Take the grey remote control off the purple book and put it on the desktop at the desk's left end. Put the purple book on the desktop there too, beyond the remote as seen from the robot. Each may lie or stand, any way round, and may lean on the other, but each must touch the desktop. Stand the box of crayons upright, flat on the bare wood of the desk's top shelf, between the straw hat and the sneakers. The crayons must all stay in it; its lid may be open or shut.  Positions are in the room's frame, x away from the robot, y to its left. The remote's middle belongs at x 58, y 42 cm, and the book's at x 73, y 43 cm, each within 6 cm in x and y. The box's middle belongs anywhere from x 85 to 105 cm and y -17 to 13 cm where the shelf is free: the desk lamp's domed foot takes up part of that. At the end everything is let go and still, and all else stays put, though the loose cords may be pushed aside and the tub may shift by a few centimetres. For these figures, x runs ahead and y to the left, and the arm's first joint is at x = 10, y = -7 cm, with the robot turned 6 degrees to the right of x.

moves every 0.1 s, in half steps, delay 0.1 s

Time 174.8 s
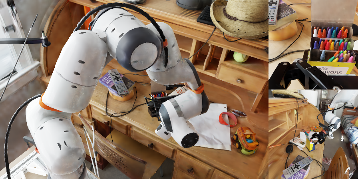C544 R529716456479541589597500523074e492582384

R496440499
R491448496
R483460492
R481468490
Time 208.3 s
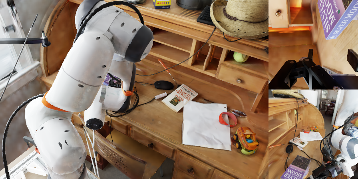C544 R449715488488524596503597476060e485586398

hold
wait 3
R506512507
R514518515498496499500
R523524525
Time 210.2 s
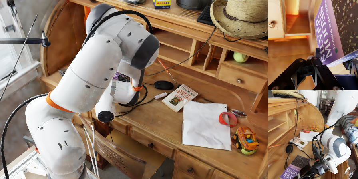C544 R459719500488526596504597474034e490592400

R501500496500496502471
R503500495500498502475
R503500495500500502475
R501500498500500502475
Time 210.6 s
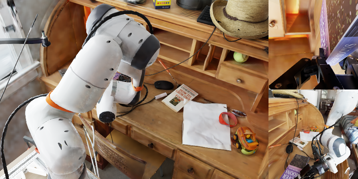C544 R459720500487526596504597475025e491593400

hold
hold
hold
hold
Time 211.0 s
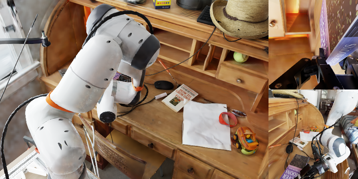C544 R459719500486525596504597475025e491592400

R501488496
R501476496
R500456494
R498438492
R496428493
R494424493e462434456
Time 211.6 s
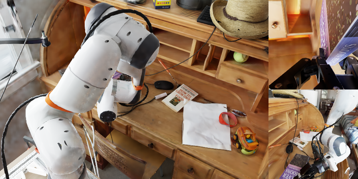C544 R459717500486525596501597475025e490591399

R494438493499500494490e468446465
R495454495499500494490
R497470495
R495478497
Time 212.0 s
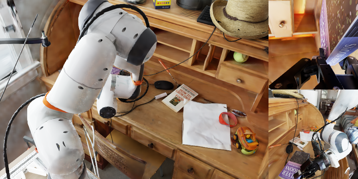C544 R459711499486525596501597475025e487586395

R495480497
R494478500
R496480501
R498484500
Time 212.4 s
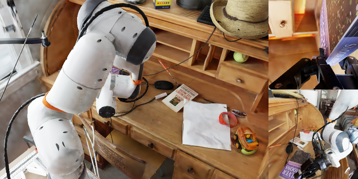C544 R459710499486525596501597474025e487585394

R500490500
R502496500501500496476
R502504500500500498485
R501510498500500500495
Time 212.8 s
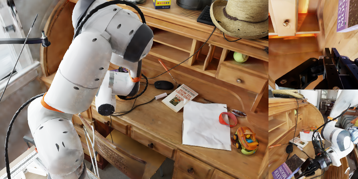C544 R459707499486525596504597475003e485582393

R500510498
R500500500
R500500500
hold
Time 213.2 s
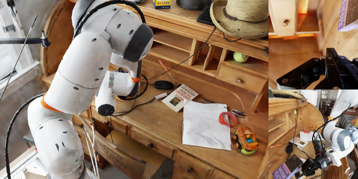C544 R459707499486526596504597475000e485582393

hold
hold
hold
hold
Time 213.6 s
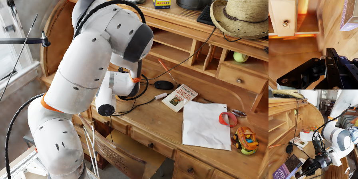C544 R459707499486526596504597475000e485582393

R510498481496500499516
R523498461490502501516
R542496440482502501539
R556492428478504502530
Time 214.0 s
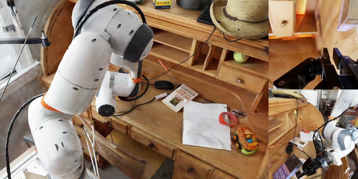C544 R461708496487528595504596472014e484581392

R550484436482502501526
R550480446482502501524
R547480457482500503515
R543482466483500504506
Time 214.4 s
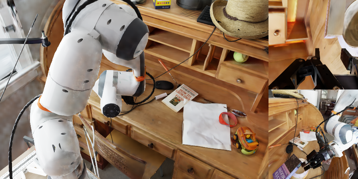C544 R469709487491538592503592462043e480575386

R539482475486500503500
R525484483490498502500
R520486491492498502500
R517490494493498504500
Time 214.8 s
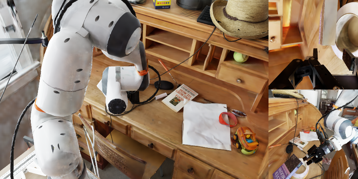C544 R475708484491544589502590456046e476572383

R518490497495498503500
R518490499495500503500
R519490503
R520490505495500503500
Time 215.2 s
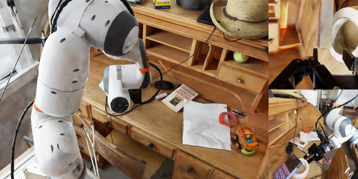C544 R478708482492548588501588452046e475570382

R520490505495498503500
R517488508
R511488510
R506490509
